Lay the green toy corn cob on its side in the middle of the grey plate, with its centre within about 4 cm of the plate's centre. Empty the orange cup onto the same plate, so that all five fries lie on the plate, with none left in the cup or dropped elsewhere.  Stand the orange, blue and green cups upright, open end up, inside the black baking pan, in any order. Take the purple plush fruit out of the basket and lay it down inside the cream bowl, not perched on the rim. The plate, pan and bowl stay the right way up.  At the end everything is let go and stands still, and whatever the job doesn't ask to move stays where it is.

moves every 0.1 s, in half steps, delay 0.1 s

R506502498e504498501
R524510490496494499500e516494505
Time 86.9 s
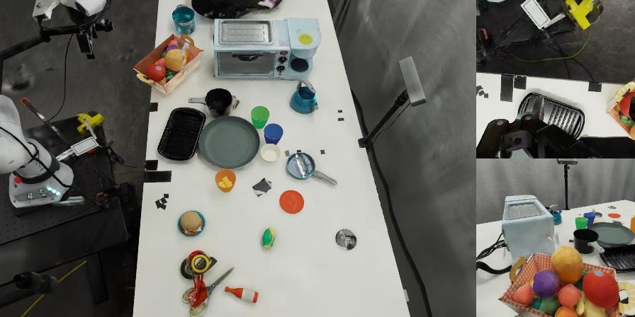C563 R385690440488599494486504599088e303624367

R554522479491486497500e538488513
R591536463484476497500e564482522
R625552450478468497500e590478532
R653568439473460500500e618476540
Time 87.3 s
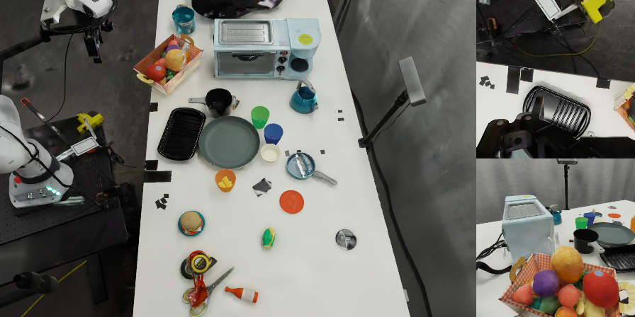C563 R392694436491599488480510597088e307623368

R673582430467450502500e640480550
R690594423460442506500e659486559
R699608418455434510500e674498565
R704620414450428516500e684514570
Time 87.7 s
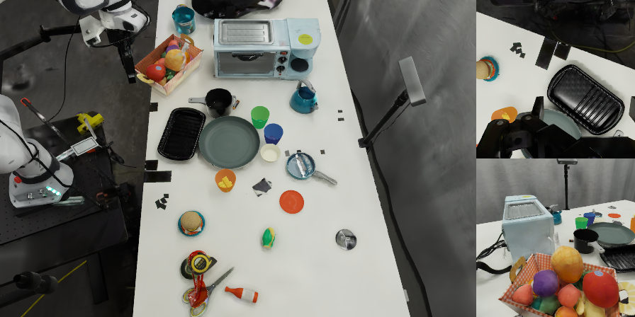C563 R416707423497595469457527586088e323620374

R703632413448422521500e687530573
R699642412445418526500e684548576
R690648410443416531500e677564576
R678650414441414538500e670578572
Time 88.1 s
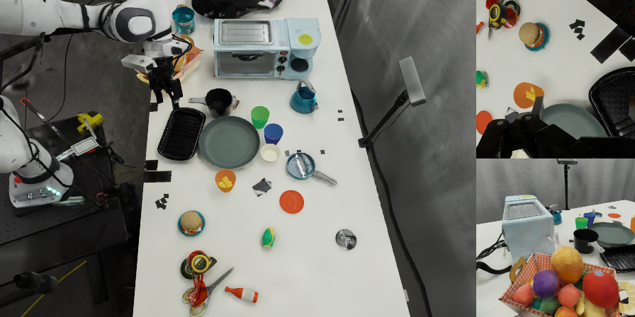C563 R444727407506583445426541553088e348623383

R666652416442416542500e660590567
R652648423443418545500e645598561
R633644430445424545500e626600554
R615632438449428544500e609600547
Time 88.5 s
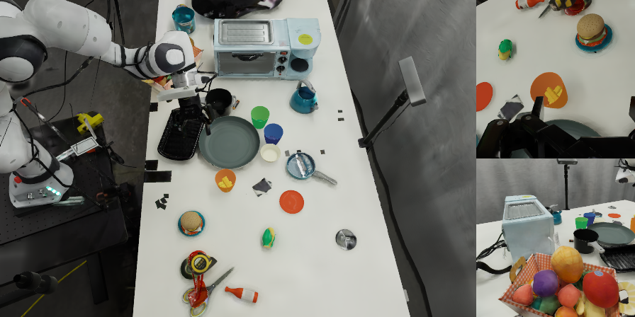C563 R465751393519566427406532504088e370635392

R596618451454436542500e590592541
R578598463461446537500e570582535
R563574474469458529500e553566527
R550546486479470519500e533546519
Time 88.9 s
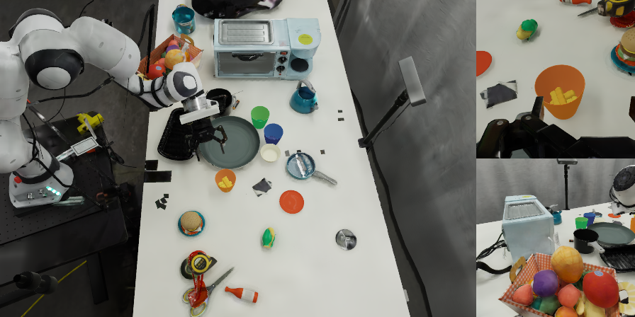C563 R476770383530554421405509470088e383647397

R537518499487480511500e517528514
R529500505493488504500
R523490507496492501500
R521488506498494501500
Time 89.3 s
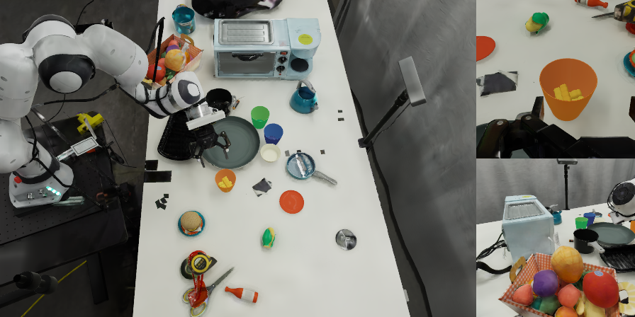C563 R479775382534551421408501461088e387652399

R518490503
R515490501
R513494502
R507496502
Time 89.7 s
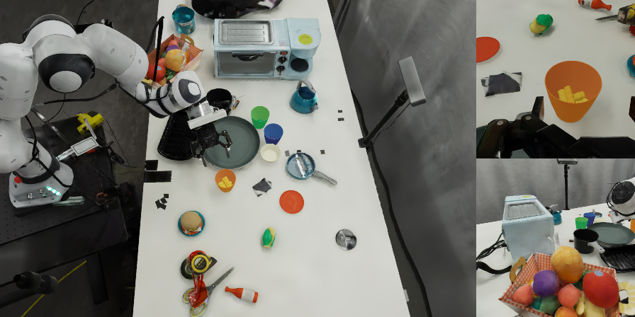C563 R481774382535550421408500460088e387652399

R503498501
R501500502
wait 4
R511522482
R521542466
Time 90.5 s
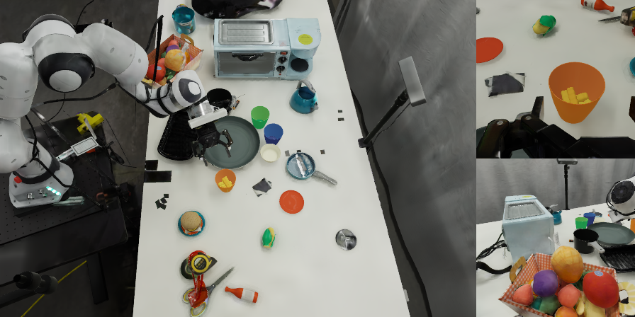C563 R482774383536550421409500459088e387652400

R521540468
R524546463
R526544462
R526540464
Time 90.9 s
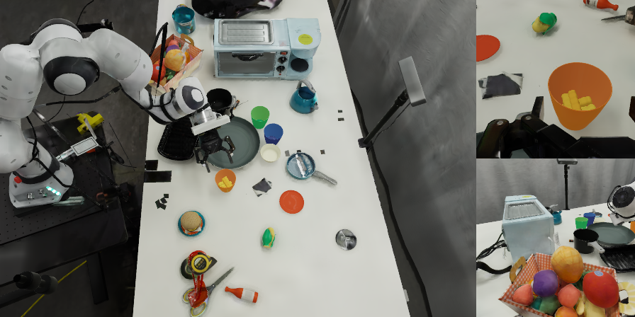C563 R484779378536550421409499458088e389655399

R521530472
R517526476
R514522479
R510520480
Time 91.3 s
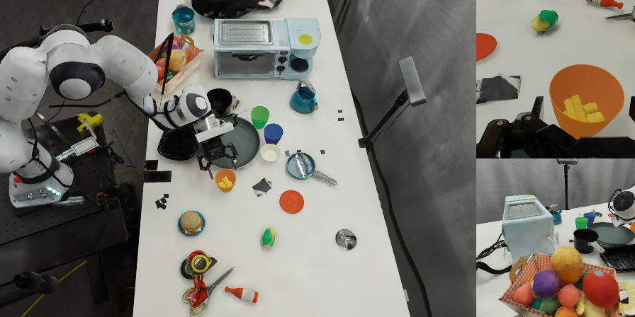C563 R487782373536550421409498458088e392658399

R508520479
R508520479
R509518481503504495500
R507518481503504495500
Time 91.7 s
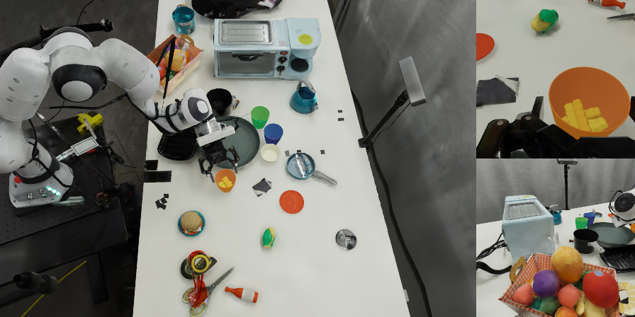C563 R488784371536549421409498458088e393660398

R507518483503504495500
R505514488503502495500
R504512492505502494500
R501510496505504494500
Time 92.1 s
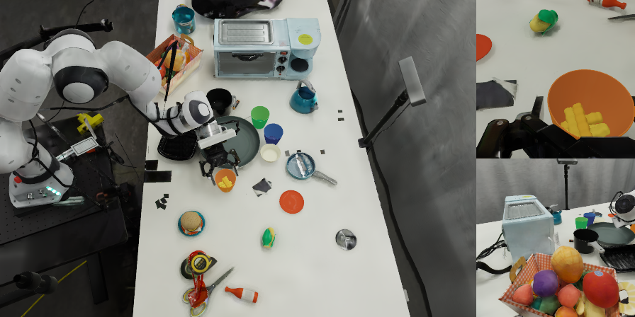C563 R489785369536549420409498458088e394661398

R501508497505504496500
R501508497505504496500
R499508498505504496500
R499508496
R497506499
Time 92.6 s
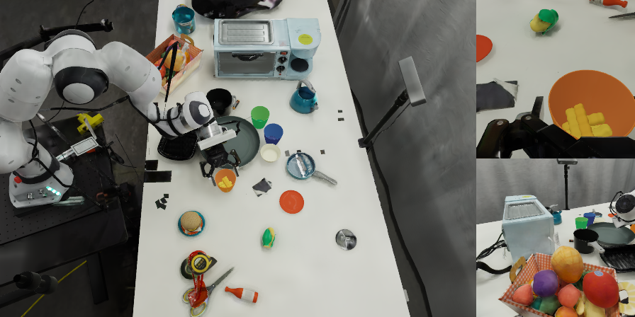C563 R489786368536549421409499458088e394661397

R499504503
R499502504
hold
hold
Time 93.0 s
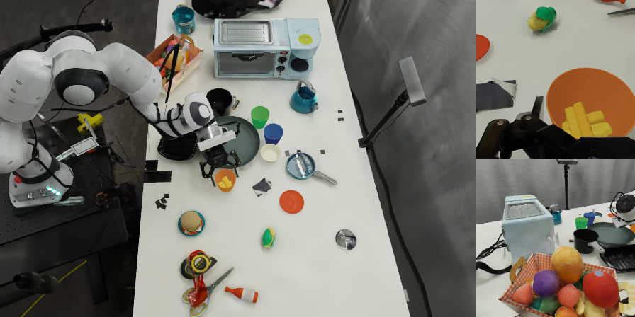C563 R489787368535550421409501459088e394661397

hold
hold
hold
R499498498498500501460
R499498498498500501460
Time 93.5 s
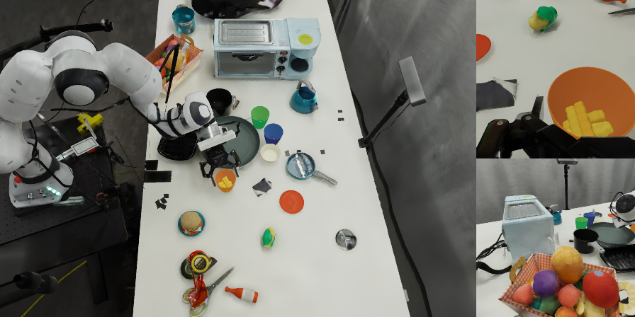C563 R489787368536550421409501459086e394661397

R499498498498500501460
R499498498498500501460
R499500498498500501460
R499500498498500501460
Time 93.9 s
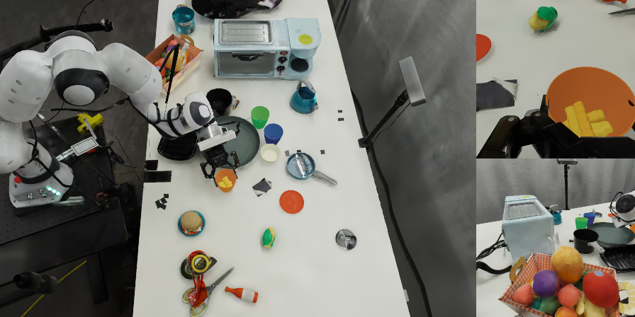C563 R489787368536550421409501459075e394661397

hold
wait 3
R498470501
R498442501503500501490
R499418503513500507490
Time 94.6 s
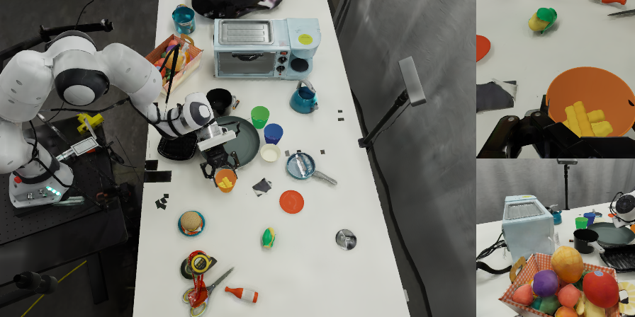C563 R489786368536550421409500459075e394661396

R497398503520500510490
R486400509535502516490
R474412519546502521490
R466438538553504523490
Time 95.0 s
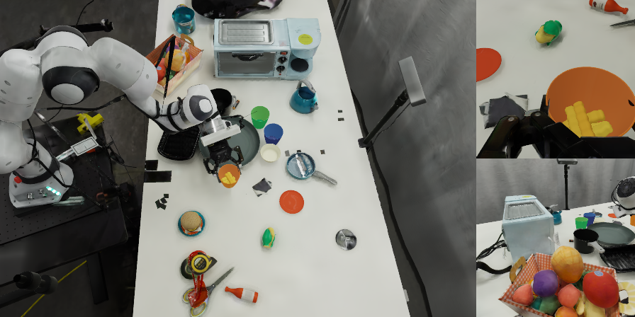C563 R493775368534556424408501460075e391654392

R463456556555506522490
R460480580555508520490
R461494596554510519490
R464504606554510517490
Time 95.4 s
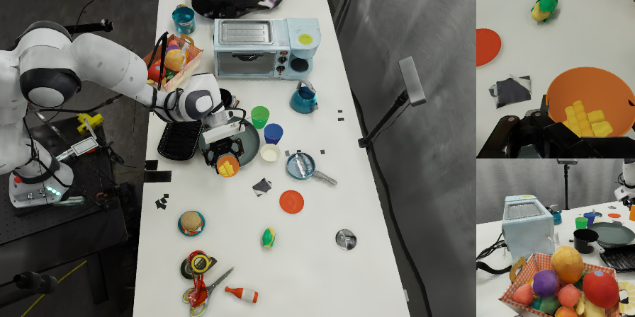C563 R490769375524576439406501465075e386646385

R469506606553510515490
R476502604552512513490
R482500602552512513490
R486498603552512513490
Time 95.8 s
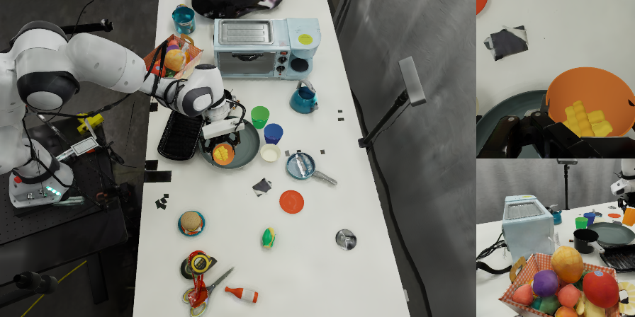C563 R485772391513590458404501472075e386645383

R490498602552512513490
R493502597552510511490
R497508591552510511490
R499518576556506510490
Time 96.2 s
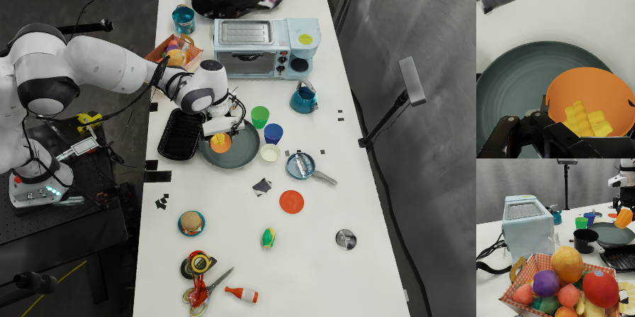C563 R482773405504598480402499479075e387645379

R503526564557504509490
R505530549559502508490
R506532540561502508490
R509530535561502506490
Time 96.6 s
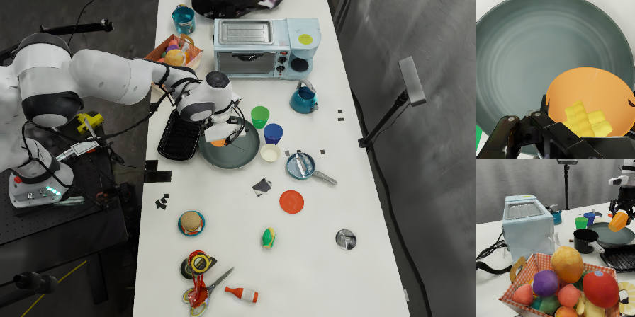C563 R480777414496600506402497481075e389648372

R510528532558502505490
R517524526556502503490
R524518524554502504490
R535512518551502503490
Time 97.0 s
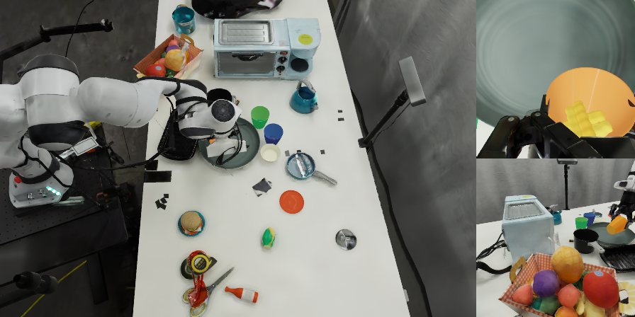C563 R479782417490594533402497481075e393654361

R542506514549502503490
R542502512545500504490
R543498511544500505490
R543494511544500505490
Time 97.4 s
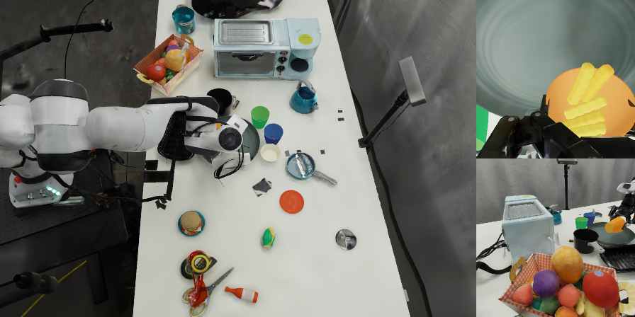C563 R483784417489586551402498481075e396661351

R544492513542500506490
R543490511542500506490
R545490511544500505490
R545488509545500504490
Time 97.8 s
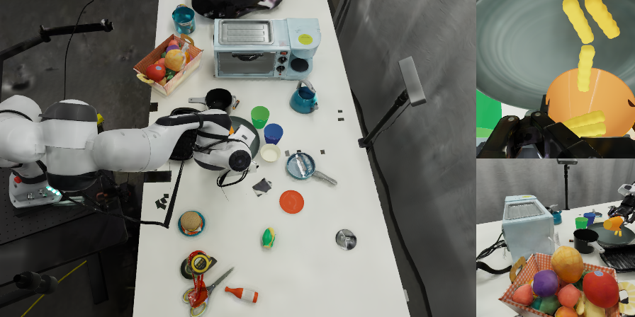C563 R488783417485573567402498481075e399673344

R547488508545500504490
R544488507547500504490
R542488508545502504490
R537490509537502503490
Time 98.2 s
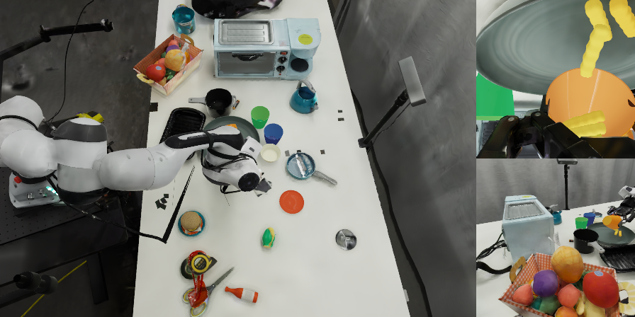C563 R492782416483558580402498480075e401685340

R532488509537502503490
R530482509541500504490
R528476508545500504490
R529476505547502504490
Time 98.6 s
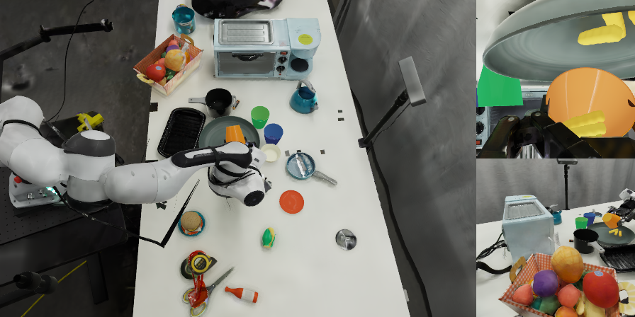C563 R495780415481543588402497480075e403696339

R525484507536502501490
R520490510523502499490
R516492516512502498490
R512490519507500496490
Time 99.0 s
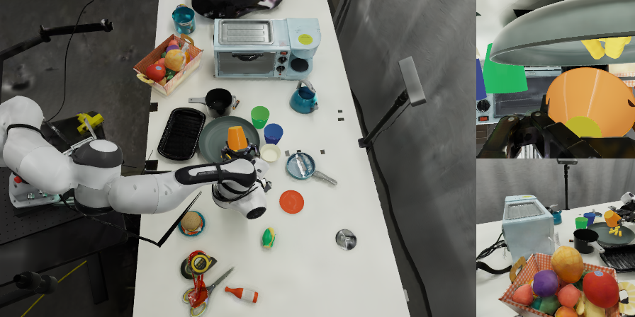C563 R497779414481528594402497481075e403706339

R510488520505498496490
R508488518
R507494517
R503502510
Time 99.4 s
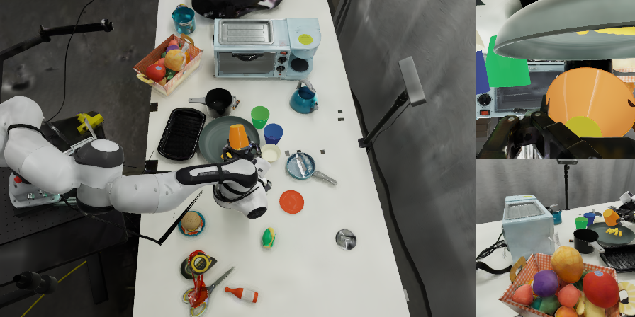C563 R498777415481526595402499481075e403708341

R501508502
R498508494
R498504492
R498502494
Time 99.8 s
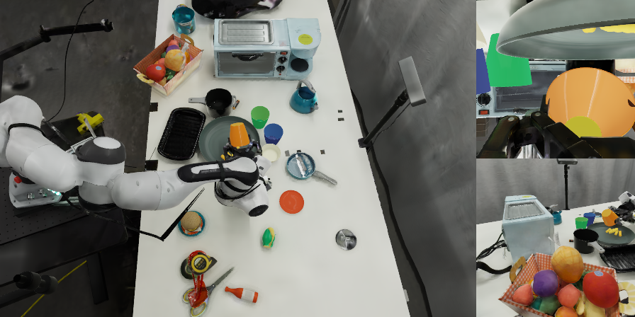C563 R499778417481526595402500480075e404708342

hold
hold
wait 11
R494490500484500497490
R491484499468498493490
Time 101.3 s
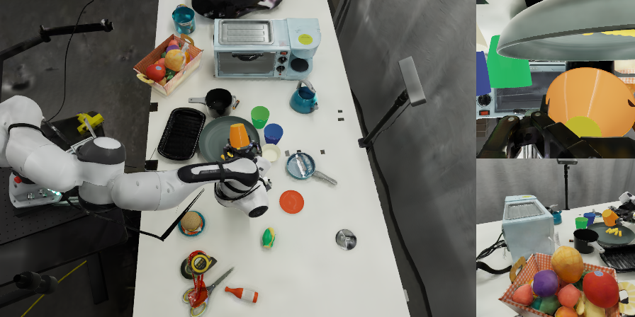C563 R499778416481526595402499480075e404707342

R489476497453498490490
R482474491439496488490
R477476486434496490490
R471480482432496490490
